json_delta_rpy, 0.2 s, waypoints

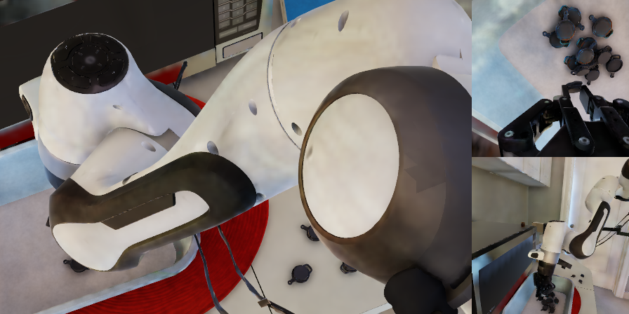R 618 164 53, 11 21 -97, -86 52 2, 21. Camera 162 90 954, 45 -14 -88, -31 -95 0

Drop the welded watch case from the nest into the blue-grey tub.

{"arm": {"position": {"x": 4.8, "y": 3.5, "z": 0.1}, "rotation": {"roll": 0.0, "pitch": -1.0, "yaw": 2.6}, "grip": 0.42}}
